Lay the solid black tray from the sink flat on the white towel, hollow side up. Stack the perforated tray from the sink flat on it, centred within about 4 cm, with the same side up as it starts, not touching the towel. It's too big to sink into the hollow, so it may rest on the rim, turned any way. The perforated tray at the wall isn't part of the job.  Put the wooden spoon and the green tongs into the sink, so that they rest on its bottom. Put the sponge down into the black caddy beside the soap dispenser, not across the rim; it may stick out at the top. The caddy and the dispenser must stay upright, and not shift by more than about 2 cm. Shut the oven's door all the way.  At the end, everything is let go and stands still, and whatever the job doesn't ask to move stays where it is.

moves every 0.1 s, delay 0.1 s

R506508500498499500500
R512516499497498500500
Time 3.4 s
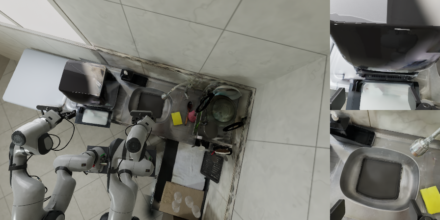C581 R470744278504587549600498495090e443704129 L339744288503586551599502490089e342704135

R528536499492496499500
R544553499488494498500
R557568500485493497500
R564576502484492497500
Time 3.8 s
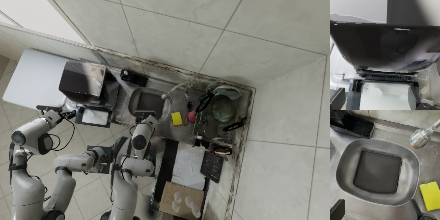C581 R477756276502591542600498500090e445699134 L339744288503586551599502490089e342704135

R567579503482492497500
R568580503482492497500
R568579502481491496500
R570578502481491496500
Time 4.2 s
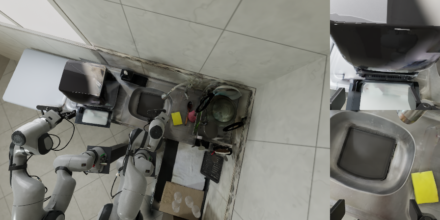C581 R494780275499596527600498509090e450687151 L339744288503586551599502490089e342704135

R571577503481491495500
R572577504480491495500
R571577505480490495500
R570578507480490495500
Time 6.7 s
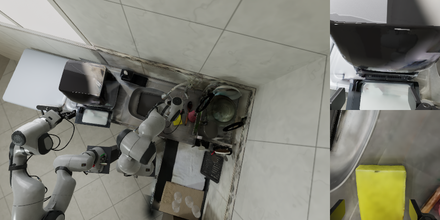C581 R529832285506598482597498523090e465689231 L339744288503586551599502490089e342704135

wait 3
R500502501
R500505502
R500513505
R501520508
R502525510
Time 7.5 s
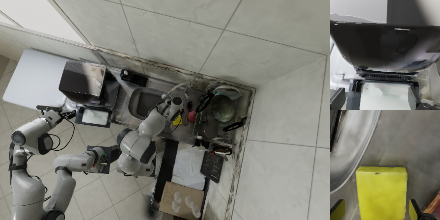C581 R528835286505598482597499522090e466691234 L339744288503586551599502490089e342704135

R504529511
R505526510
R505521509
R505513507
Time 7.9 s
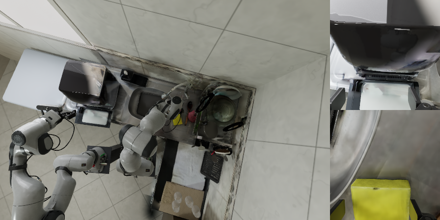C581 R529842288505598481597499522090e466694238 L339744288503586551599502490089e342704135

R504506506
R503501504
R502499503
R502499502
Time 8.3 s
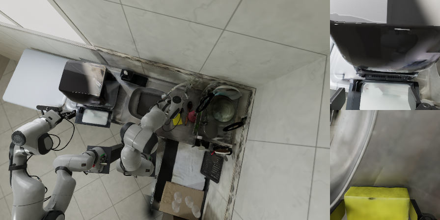C581 R529844289505598481597499522090e467696241 L339744288503586551599502490089e342704135

R501499502
R501499501501500499460
R500499500501500500460
R499500499500500500460
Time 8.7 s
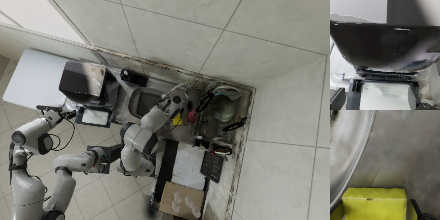C581 R530844290506598482597498523071e467696241 L339744288503586551599502490089e342704135

R499500499500500500460
R499500498500501500460
R499500498500501500460
R499500498500501500460
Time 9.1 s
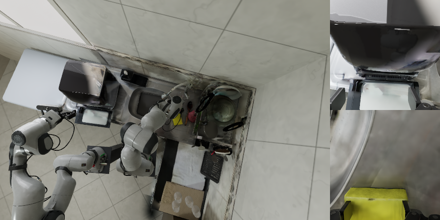C581 R530844289506598482597498523068e467696240 L339744288503586551599502490089e342704135

R499500498
R499500498
R498500498
R498500499
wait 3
R496493499
R494487499
R484473496
R476459493500502500490
R456458481500508499490
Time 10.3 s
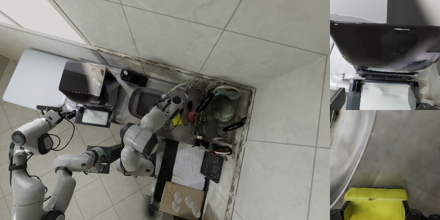C581 R526841289505598483598499520068e465692236 L339744288503586551599502490089e342704135

R441461469500514498490
R426473456501520497490
R416484447501524497490
R416488453504525497490
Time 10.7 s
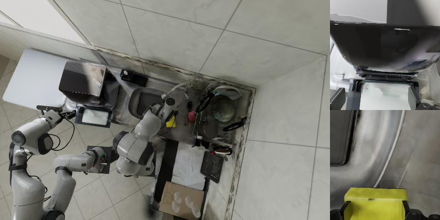C581 R506835279503598482600497498068e460684223 L339744288503586551599502490089e342704135

R419488462506524496490
R427482483511519495490
R432477500514516495490
R439469525518511494490
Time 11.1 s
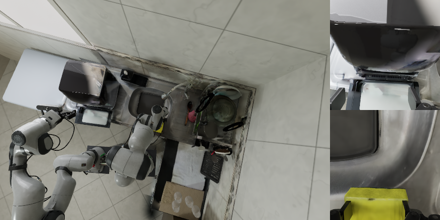C581 R486833273504599488597494477068e458679210 L339744288503586551599502490089e342704135

R445464543521507493490
R452458562524503492490
R457456573525501491490
R460455579526500490490
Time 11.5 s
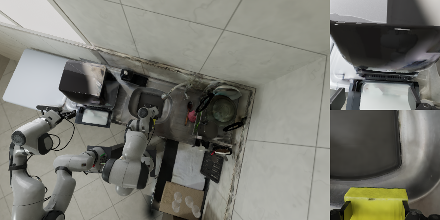C581 R468822291512598513595493469068e455677200 L339744288503586551599502490089e342704135

R462455583525499489490
R465455587526499489490
R468456590525499489490
R473463592525499490490
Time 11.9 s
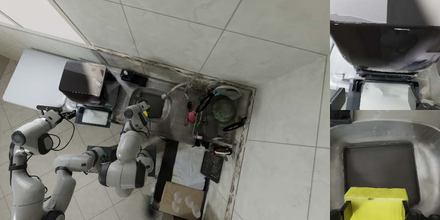C581 R456810310520591537594492468068e453677201 L339744288503586551599502490089e342704135

R475469594525499491490
R480478596525498493490
R485485596525498494490
R493492596525497496490
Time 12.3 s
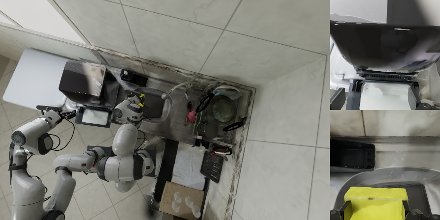C581 R448800333526577559594494467068e450679211 L339744288503586551599502490089e342704135

R498497596526497497490
R502500596527497498490
R504502597527496499490
R503506590524496499490
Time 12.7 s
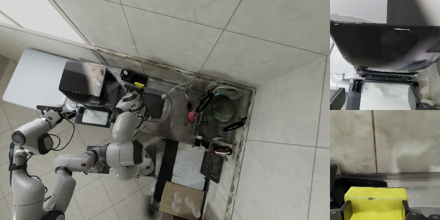C581 R448799355525559577595500469068e449685226 L339744288503586551599502490089e342704135

R503508583521496500490
R503511566514497500490
R501511553509498500490
R501507540506498499490e512522528
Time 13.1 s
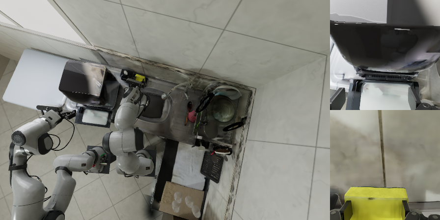C581 R449805372524548585595505470068e450692239 L339744288503586551599502490089e342704135

R500502532505498499490e514517520
R501498525505498498490
R504495520504497497490
R504494517504497496490
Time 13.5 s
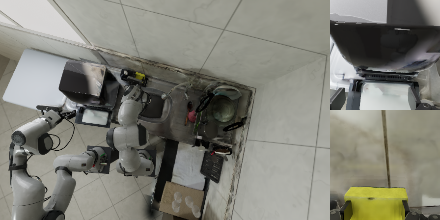C581 R449806375523547585595508470068e452695242 L339744288503586551599502490089e342704135

R502494516503497496490
R501494516503497496490
R501494516503497496490
R502496514503498497490
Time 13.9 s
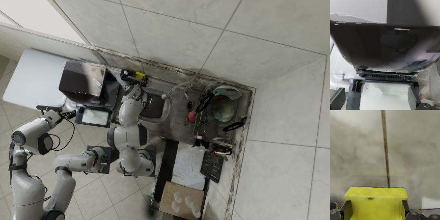C581 R449805377523546586596507472068e453696243 L339744288503586551599502490089e342704135

R502499510502499498490
R501501505
R500501502
hold
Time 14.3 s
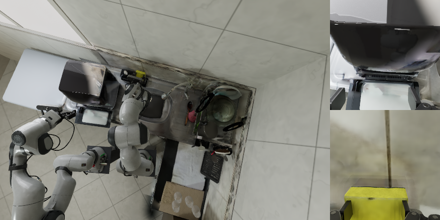C581 R449805380522544587596505473068e453697244 L339744288503586551599502490089e342704135

R500499499
R500498498
R500498498
R500498498
R500498498
R501498498
R501498498
R501498498
R501501499
R501504500
R502512502
R503520504
R503528506e514517516
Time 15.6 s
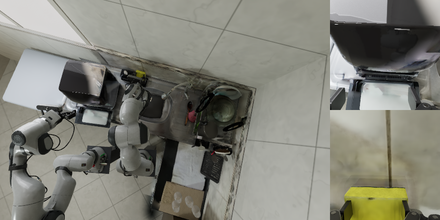C581 R450806380523543587596504473068e454698245 L339744288503586551599502490089e342704135

R503534508e518521520
R503534509
R504531509
R502524510
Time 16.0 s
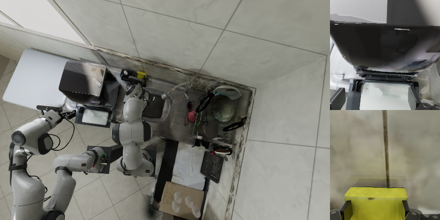C581 R451813381523543587596505472068e457701248 L339744288503586551599502490089e342704135

R499517509e513515512
R497511508e511511508
R498508506
R500507505499500500522
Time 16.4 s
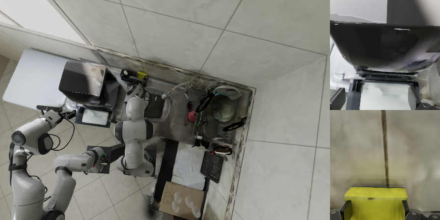C581 R451816382523543587596505472068e460704251 L339744288503586551599502490089e342704135

R500506504500500500522
R499506504500500500522
R498506503500500500518e510507504
R499505502e510506503
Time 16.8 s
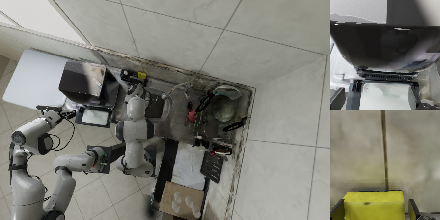C581 R451816383523543587596505472090e461705251 L339744288503586551599502490089e342704135

R500504501
R502503500
hold
R499498500
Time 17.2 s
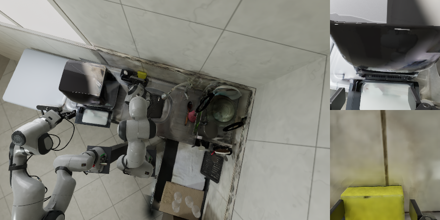C581 R452818383523544587596505472090e463706252 L339744288503586551599502490089e342704135

R498498500
R499498499
hold
hold
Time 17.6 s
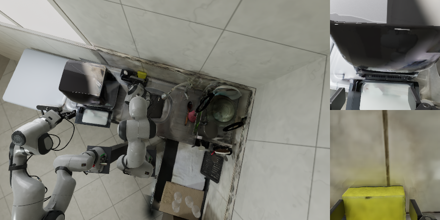C581 R451818383523543587596505472090e463705251 L339744288503586551599502490089e342704135

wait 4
R499495496
R498491493
R494480485
R491470477
R490466462495501499500e494463465
R491465449491502498500e490457456
R495477429481503495500
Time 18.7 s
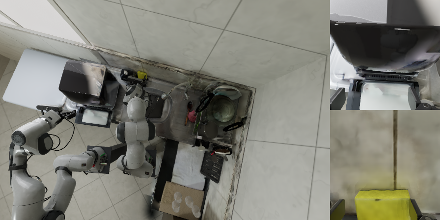C581 R447811379522545587596504474090e461700246 L339744288503586551599502490089e342704135

R498488414474504493500
R500497406469505492500
R500501404468505493500
R500506411469504496460
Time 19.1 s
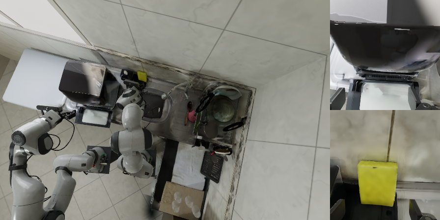C581 R445811353530569566595486472090e457689233 L339744288503586551599502490089e342704135

R498510418470503499460
R496516430472501504460
R494521441473500509462
R491528454474499515479
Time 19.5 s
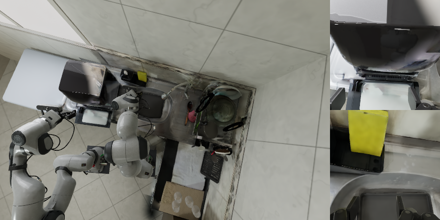C581 R444817334530585544595479476050e455685226 L339744288503586551599502490089e342704135

R491533464475499519486
R491537473476499523500
R489543479476499525500
R487548486478500524500
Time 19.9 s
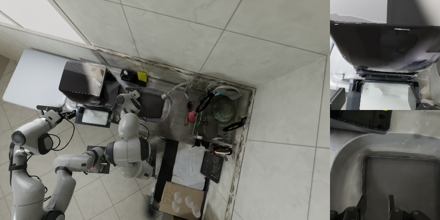C581 R443827322513597519598490484035e459686227 L339744288503586551599502490089e342704135

R486551492480501521500
R484550503486504515500e528536546
R482549510490505509500e515536546
R483543513494505504500
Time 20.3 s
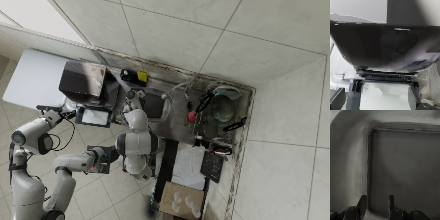C581 R441842319498600502599502484035e467694237 L339744288503586551599502490089e342704135

R485537514497505499500
R489526514499505498500
R493518514500506497500
R497510513501505497500
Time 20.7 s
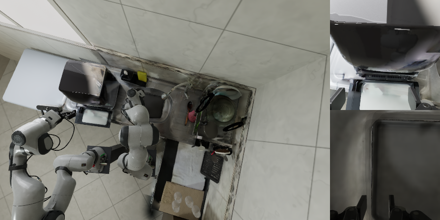C581 R437850320498600499599501483035e467699244 L339744288503586551599502490089e342704135

R500505511501505498500
R501503509501504498500
R501502508501504499500
R501503507501504499500
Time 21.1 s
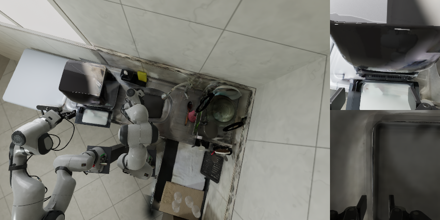C581 R437851321499600499598501483035e466700246 L339744288503586551599502490089e342704135

R501503507501504499500
R500503507501504499500
R498502505
R498502503
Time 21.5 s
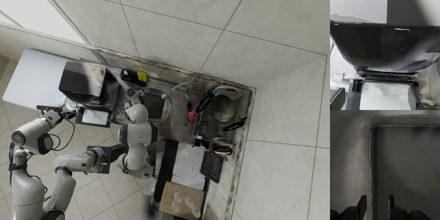C581 R438851322500600500598500480035e466700246 L339744288503586551599502490089e342704135

R499501502
hold
hold
hold
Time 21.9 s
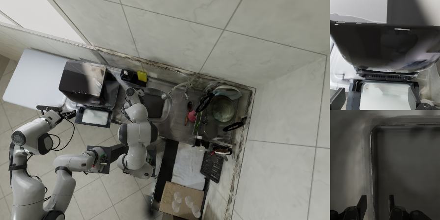C581 R437851323500600500598500479035e465701247 L339744288503586551599502490089e342704135

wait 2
R499503499
R498507499
R495517498500499500500
R492526497
R491533497
R490536498
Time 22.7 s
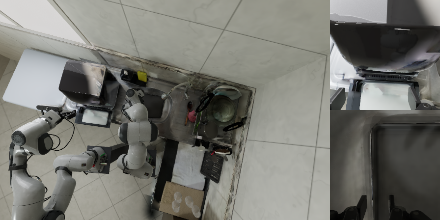C581 R436858321501600500598500480035e465705250 L339744288503586551599502490089e342704135

R493534501
R496531503
R498523504
R499517504
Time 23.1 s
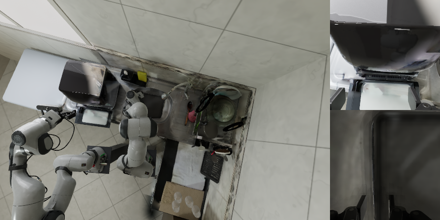C581 R435866321500600500598500480035e464710254 L339744288503586551599502490089e342704135

R500510503
R500505503
R500502502
hold
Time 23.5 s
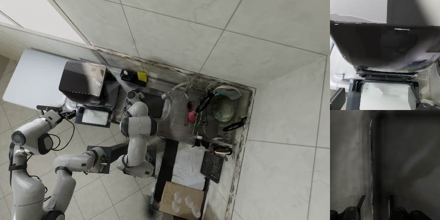C581 R435869321500600500598500480035e464712256 L339744288503586551599502490089e342704135

hold
hold
R499500501500499500465
R499500501500499500465
R500500501500499500466
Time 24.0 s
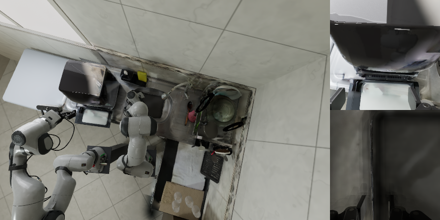C581 R434869322500600500598500480019e464712257 L339744288503586551599502490089e342704135

R500500500500500500482
R501500500500500500494
R501500500500500500494
R501500500500500500494
hold
R502494499
R503487499
R506469498
R509452496
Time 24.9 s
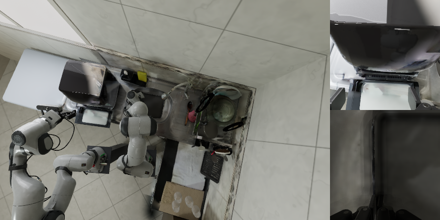C581 R434869322500600500598500480007e464711255 L339744288503586551599502490089e342704135

R513433494
R515421488
R517415482
R517413477498498498495
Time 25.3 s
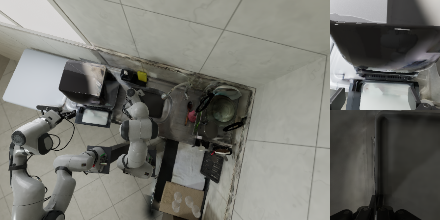C581 R437853325499600502598501478006e466703248 L339744288503586551599502490089e342704135

R514408476499498496495
R510402476499499493495
R506396475500501491495
R504392473500502489495
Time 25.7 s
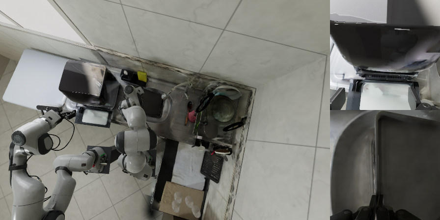C581 R439828324502600502597498478006e461690232 L339744288503586551599502490089e342704135

R507394465500504490495
R510398457500506491495
R515408444500509494495
R519416434500512496495
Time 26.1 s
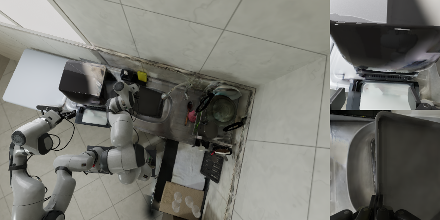C581 R438796317510599502595491469006e446679208 L339744288503586551599502490089e342704135

R522426421500515499495e444497388
R524431413501518501495e450508384
R525437408502520503495
R524441407503520505495
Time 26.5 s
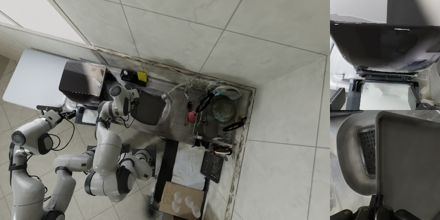C581 R445778299511599499588490454006e435678185 L339744288503586551599502490089e342704135

R528448409503521505495
R532455411504522505495
R538463415504523505495
R543469418504525505495
